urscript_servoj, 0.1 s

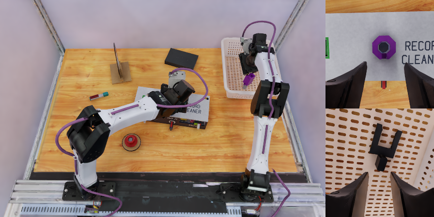R joints -8 149 136 -46 1 -20, 587 -409 41, 50 -10 -86, 15 -97 20, 34. L joints -52 107 82 -25 -28 -32, 338 -27 135, 71 -15 -69, -18 -98 3, 59. Camera -171 17 974, 50 1 -87, 1 -100 0
servoj([-0.1475, 2.5974, 2.3736, -0.8056, 0.0217, -0.3554]) # right
rq_move(153) # right
servoj([-0.9138, 1.8656, 1.4286, -0.4413, -0.4892, -0.5634]) # left
rq_move(78) # left

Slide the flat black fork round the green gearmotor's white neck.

servoj([-0.1469, 2.6360, 2.4300, -0.8046, 0.0259, -0.3572]) # right
rq_move(155) # right
rq_move(79) # left
